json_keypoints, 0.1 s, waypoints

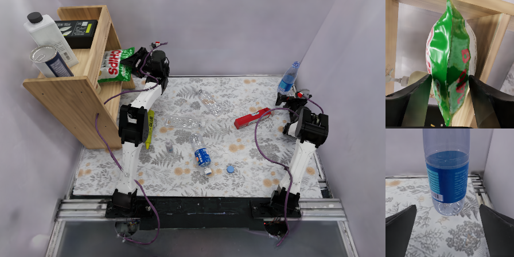R 577 -469 66, 99 -1 15, -1 -100 0, 89. L 583 343 270, 46 89 1, 21 -9 -97, 56. Camera -167 29 961, 51 1 -86, 0 -100 -1
{"right": {"points": [458.4, -468.3, 47.4, 577.5, -414.8, 66.0, 576.5, -523.9, 66.0]}, "left": {"points": [528.6, 235.8, 267.9, 591.4, 339.0, 232.7, 575.4, 346.1, 306.3]}}

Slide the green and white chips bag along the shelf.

{"right": {"points": [459.0, -469.7, 47.1, 577.2, -414.6, 66.6, 577.5, -524.2, 66.8]}, "left": {"points": [518.9, 229.3, 277.1, 583.9, 331.4, 244.2, 565.1, 339.7, 315.0]}}
